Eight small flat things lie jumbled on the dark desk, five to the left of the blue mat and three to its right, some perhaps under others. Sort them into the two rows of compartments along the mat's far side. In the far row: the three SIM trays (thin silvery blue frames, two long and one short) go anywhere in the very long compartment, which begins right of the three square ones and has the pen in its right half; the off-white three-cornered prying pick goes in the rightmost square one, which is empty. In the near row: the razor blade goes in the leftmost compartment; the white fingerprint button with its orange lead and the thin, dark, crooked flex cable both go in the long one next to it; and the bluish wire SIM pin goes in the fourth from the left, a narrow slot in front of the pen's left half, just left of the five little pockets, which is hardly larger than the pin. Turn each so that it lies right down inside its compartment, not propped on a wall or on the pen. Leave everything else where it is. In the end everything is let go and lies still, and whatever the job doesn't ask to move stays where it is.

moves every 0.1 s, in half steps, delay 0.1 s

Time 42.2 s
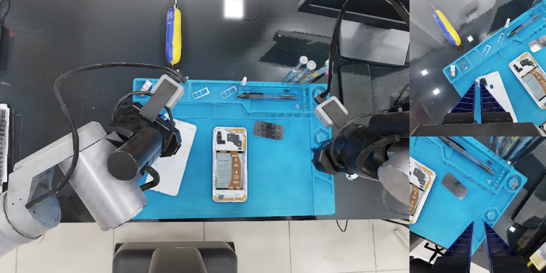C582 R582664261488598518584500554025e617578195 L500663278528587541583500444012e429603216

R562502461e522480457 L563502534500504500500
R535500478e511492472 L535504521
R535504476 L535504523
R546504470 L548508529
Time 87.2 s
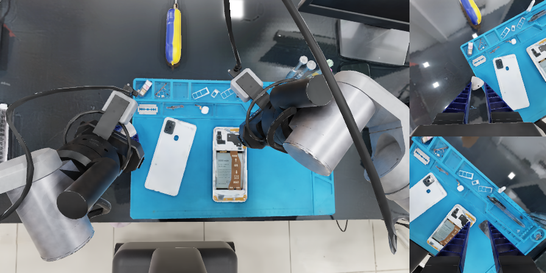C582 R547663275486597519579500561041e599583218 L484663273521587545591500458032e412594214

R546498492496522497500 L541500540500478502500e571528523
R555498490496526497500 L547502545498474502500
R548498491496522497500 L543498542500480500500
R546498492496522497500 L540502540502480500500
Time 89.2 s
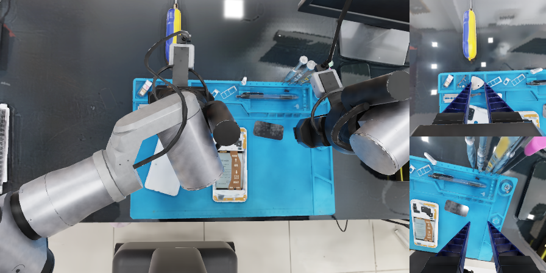C582 R575662270497599515598500521041e609580210 L507668293500587549600500499032e452596228

Le499490508
L495498503
hold
hold
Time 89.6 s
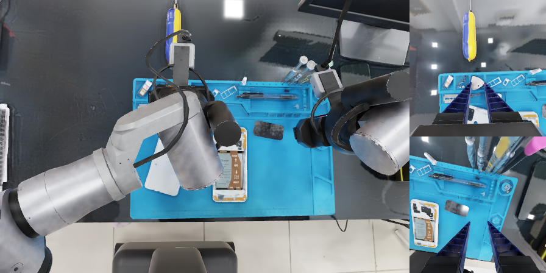C582 R574662270497599515598500521041e609580210 L507668294500587550600500499032e452595228

hold
hold
hold
hold
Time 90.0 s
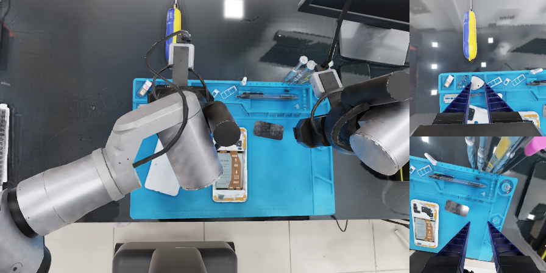C582 R574662270497599515598500521041e609580210 L507668293500587550600500499032e452595228

L500502502
L499506504500502500500
L500510502
L500510500
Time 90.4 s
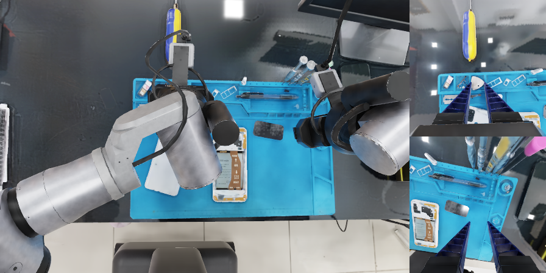C582 R574662270497599515598500521041e609580210 L507669294501587550600500498032e452595228

L500506498
L500504498e497492506
Le497492508
hold
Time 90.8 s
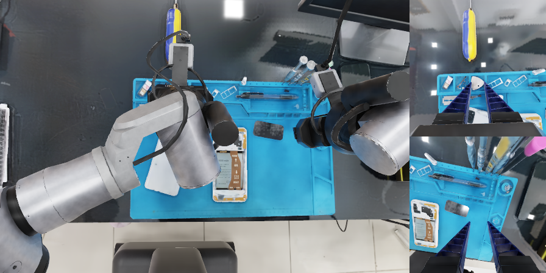C582 R574662270497599515598500521041e609580210 L507669294501587550600500498032e451595229

hold
hold
L500502500500500500505
L500502498500500500505
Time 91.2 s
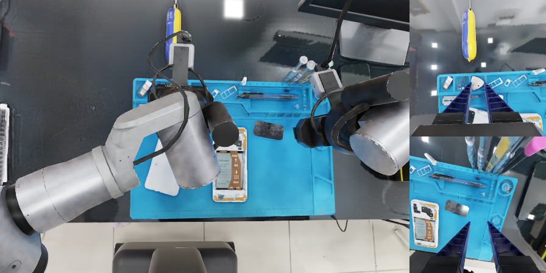C582 R574662270497599515598500521041e609580210 L507669294501587550600500498034e451594229

hold
hold
hold
hold
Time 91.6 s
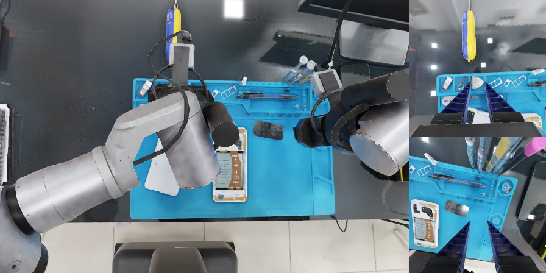C582 R574662270497599515598500521041e609580210 L507669294501586550600500498036e451594229

L498492498
L498484498
L501470494
L503460486
L505470493
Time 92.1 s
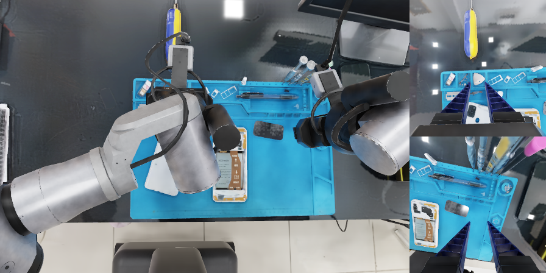C582 R574662270497599515598500521041e609580210 L506665291500587549600501498036e450594230

L506488501e497490508
L503494507
L502492509
L503494507
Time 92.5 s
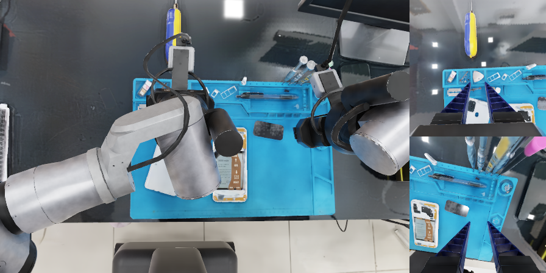C582 R574662270497599515598500521041e609580210 L506664291500587549600501498036e449593230

L503494505
L503494505
L501496504
hold
hold
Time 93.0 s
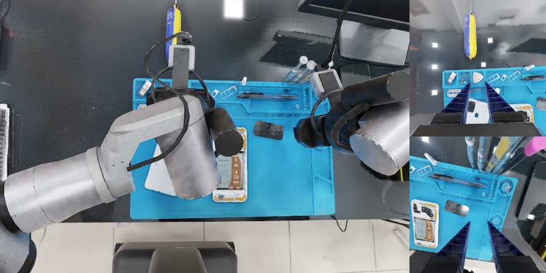C582 R574662270497599515598500521041e609580210 L507664291501587550600500498036e448593231

hold
L477498480496486499481
L455498459492470501481
L469502468494480501489
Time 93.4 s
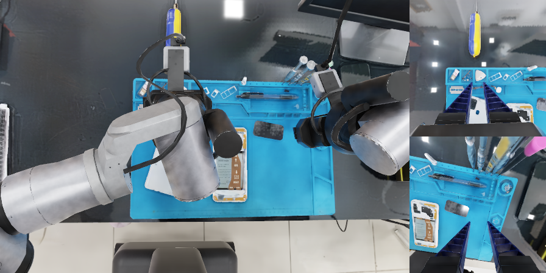C582 R574662270497599515598500521041e609580210 L502663287495588547600501509019e447594230

L471502468494482499500
L453502457492470499500
L467502470496480499500
L471500470496480497500
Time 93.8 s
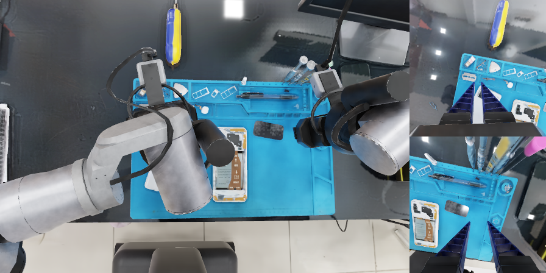C582 R574662270497599515598500521041e609580210 L495663281489590543597500523018e443596228

L453500455492470497500e473502493
L467502468494480499500e478496500
L469502470496482499500
L455500455492470499500
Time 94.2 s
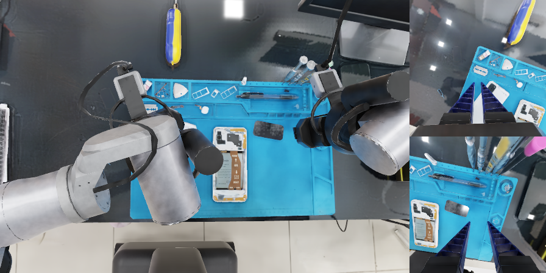C582 R574662270497599515598500521041e609580210 L488663274484591537591500540018e439597226

L467502468494480499500
L471502468496482497500
L453504455492470497500e463496493
L467506468494480497500e469486504
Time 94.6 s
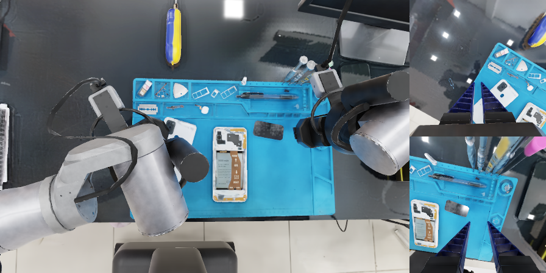C582 R574662270497599515598500521041e609580210 L479664266479594528581500558018e434598224

L472504477498484500500
L469506468496478497500
L466508465494480497500
L481504480496490497500e477482506
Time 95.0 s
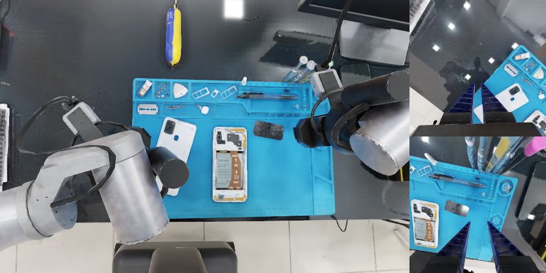C582 R574662270497599515598500521041e609580210 L473664260477594524573500568018e428597223

L486506485498490498500e479476514
L484506487500490500500
L485510481498490500500
L487510483496492499500
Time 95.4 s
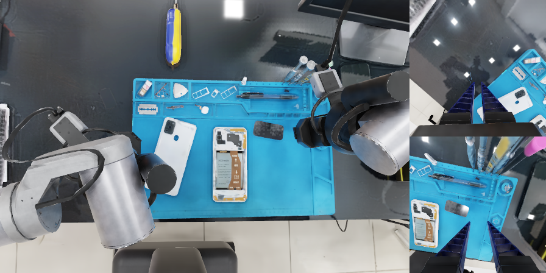C582 R574662270497599515598500521041e609580210 L470666258477595521568500574018e424594224

L488506488498492500500e486478512
L490506490498492500500e485472518
L491504494
L491506492500496500500
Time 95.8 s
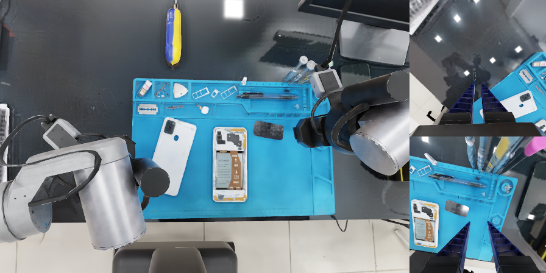C582 R574662270497599515598500521041e609580210 L468667256477595519564501576018e422591225

L492506490498494498500
L494506491e490480512
L497502495e495478515
hold
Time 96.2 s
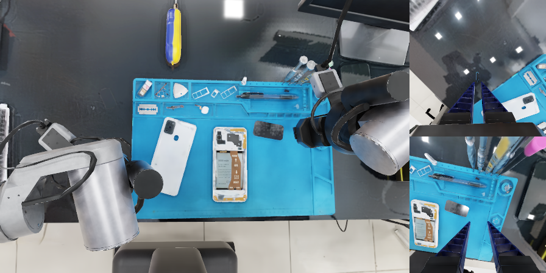C582 R574662270497599515598500521041e609580210 L467667255477596518562500578018e420590225

hold
hold
L498510500
L498516502
L494516501
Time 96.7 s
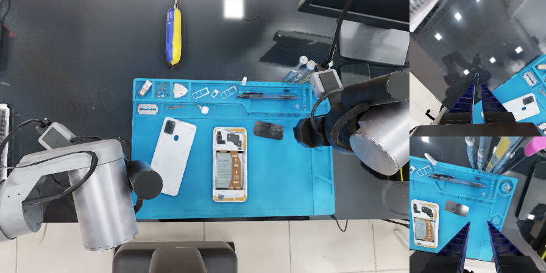C582 R574662270497599515598500521041e609580210 L467669255477596518562500578018e420589226

L496514499e501490508
L496514499e502486511
L495508503
L498510500
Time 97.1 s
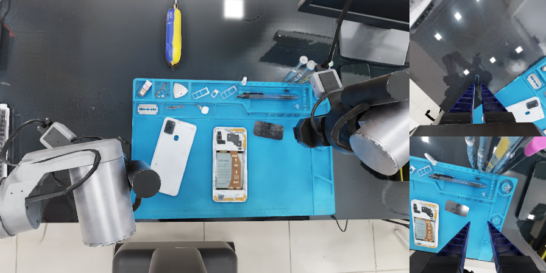C582 R574662270497599515598500521041e609580210 L466671255477596518563500578017e420588227

L498512500
L500510498
L501506496
L500504498e503494507
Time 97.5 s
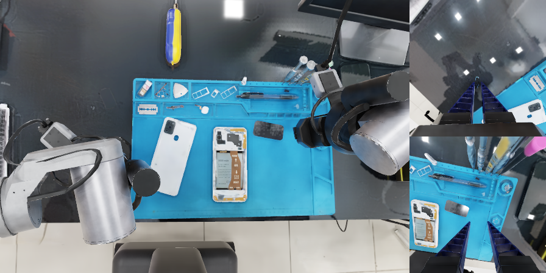C582 R574662270497599515598500521041e609580210 L466672256477596518562500578017e420588227

L500504498e503492507
L500502498
L501504496
L501504496
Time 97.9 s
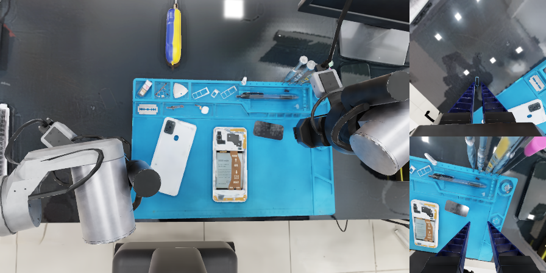C582 R574662270497599515598500521041e609580210 L466672256477596518562500578017e420587227

L501502496
L501502496
L501504496
L501504496
L500502498
L501502496
L501502496
L500502498500500500491
L500504498500500500491
L500504498
L498502498
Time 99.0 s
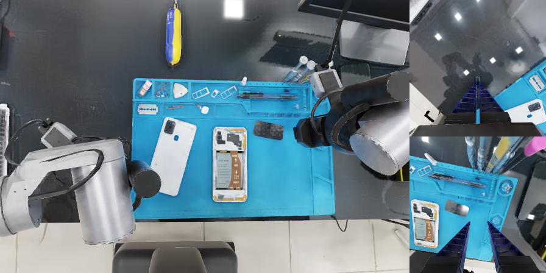C582 R574662270497599515598500521041e609580210 L466672256477596518562500578008e420587227

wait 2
L500494498
L500486498
L498474500
L499462504
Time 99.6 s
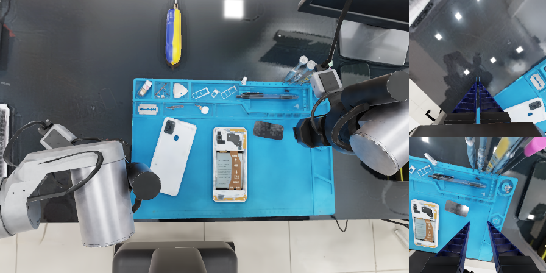C582 R574662270497599515598500521041e609580210 L466670254477596517562501578008e420586228

L501474506
L501490506e500486510
L499496504e501488508
L499496504
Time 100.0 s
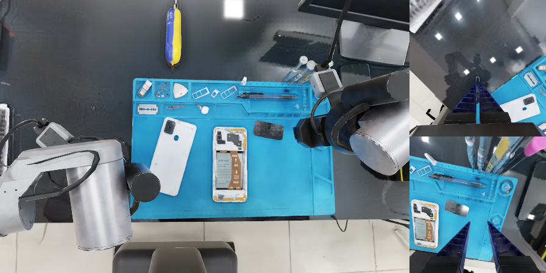C582 R574662270497599515598500521041e609580210 L466667255477596518562500578008e419584229

L500496502
hold
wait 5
L509486506502510502500
L519472509502520502500
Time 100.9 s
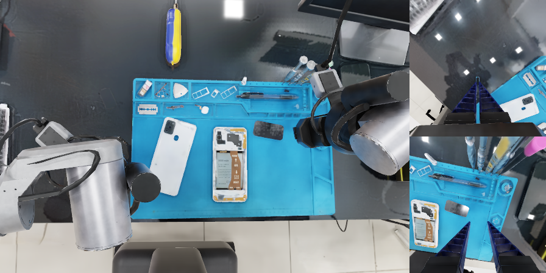C582 R574662270497599515598500521041e609580210 L466666256477595519564500577008e420583230

L534478512502532500500
L542492516502538502500
L546498516502538502500e529484521
L543498518504536503500e527482521
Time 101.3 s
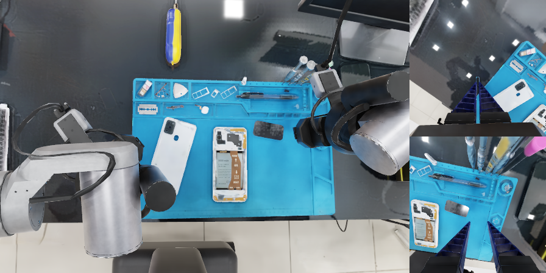C582 R574662270497599515598500521041e609580210 L474663259481595526582500558008e424580233

L540500517504538503500
L542502516504538501500
L541500518504536501500
L544500516504538501500
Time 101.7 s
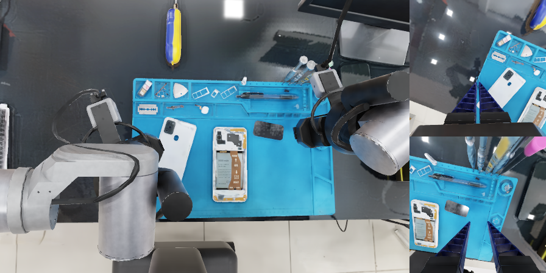C582 R574662270497599515598500521041e609580210 L483662263488594533594500533008e428578236

L543500518504538501500
L542502516504538501500
L541500518504538501500
L542502516504536501500
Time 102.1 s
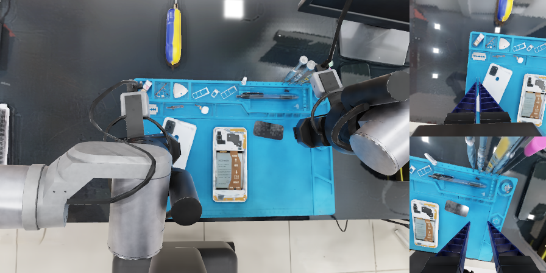C582 R574662270497599515598500521041e609580210 L492662267498593537600500505008e432577238

L541502518504536501500e512504502
L542502516502538500500e510506500
L544502516502536498500
L543500518505536497500
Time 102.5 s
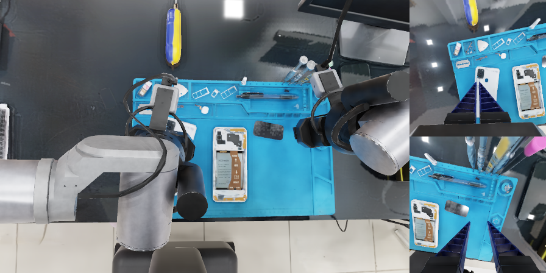C582 R574662270497599515598500521041e609580210 L501662270509592539597501477008e434576239

L541500518504536499500
L540502515502536498500
L544502516502538498500
L541504518504536499500
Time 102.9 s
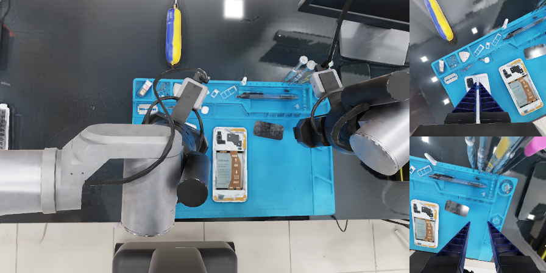C582 R574662270497599515598500521041e609580210 L510662274521591537587500450008e436574240

L541502518505536497500
L540504517502536498500
L539504519502536498500e518504501
L541504520503536496500e518508499
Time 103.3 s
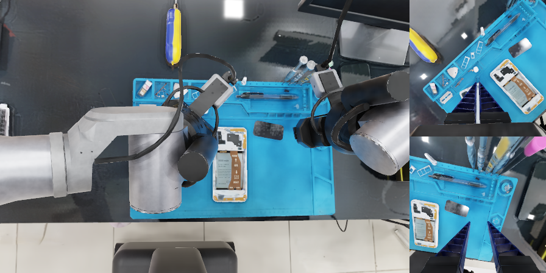C582 R574662270497599515598500521041e609580210 L518663278532590531569501428008e440573241

L541506518503534496500
L541504518503536496500
L524502513502520498500
L516506515502514498500
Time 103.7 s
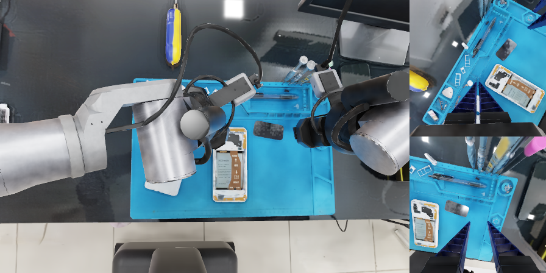C582 R574662270497599515598500521041e609580210 L526663281540588525552501414008e445574241

L525512509500524498500
L524510513502520498500
L514504511502510498500
L513502506500510498500
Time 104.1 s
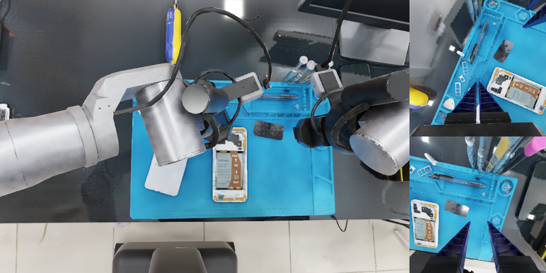C582 R574662270497599515598500521041e609580210 L530665282544588519539501408008e449575241

L513504506500512498500
L513506506500510498500
L509508504500508498500
L511506504500508498500
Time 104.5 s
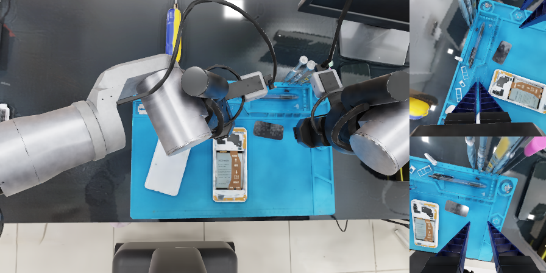C582 R574662270497599515598500521041e609580210 L532666283546587516531501405008e452576240

L511506504500508498500
L511506504500508498500
L504506501
hold
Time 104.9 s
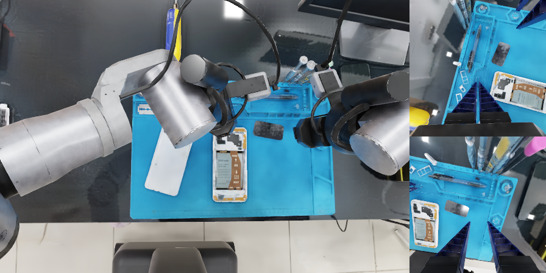C582 R574662270497599515598500521041e609580210 L534667284548587514526501403008e454577239

hold
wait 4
L500506498
L500512498
L503514496
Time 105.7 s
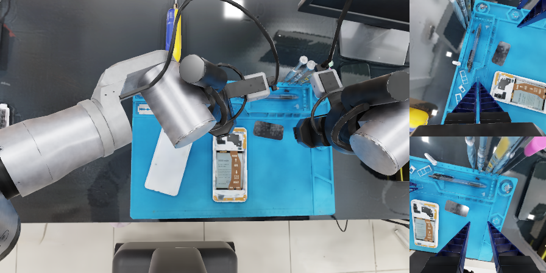C582 R574662270497599515598500521041e609580210 L534668284548587513526501403008e454578239

L502512498
L500510498
L500512498
L500514498
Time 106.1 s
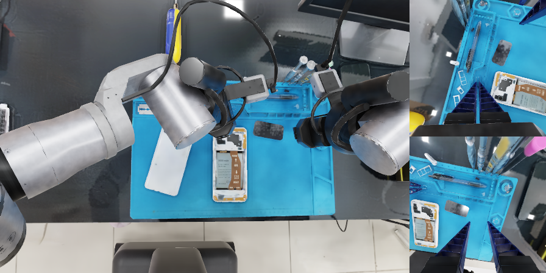C582 R574662270497599515598500521041e609580210 L534670283548587514526501403008e455579238

L500510498
L500504500
hold
hold
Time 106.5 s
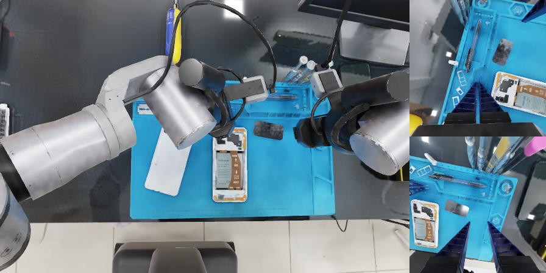C582 R574662270497599515598500521041e609580210 L534671284548587514526501403008e456580238

hold
hold
L500502498500500502507
L500502498500500502507
hold
